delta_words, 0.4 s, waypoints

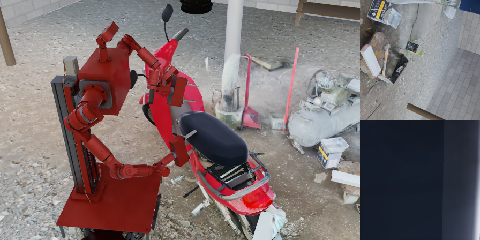R 91 1230 1601, 72 -11 68, -22 -97 7, 94. L 83 1010 1745, 75 41 51, 23 -89 39, 80. Camera 1937, 0 56 83, 100 0 0

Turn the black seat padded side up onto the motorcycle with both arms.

R left 5 down 21 near 2 tipnear 1 cw 1 tipleft 1 L tipaway 0
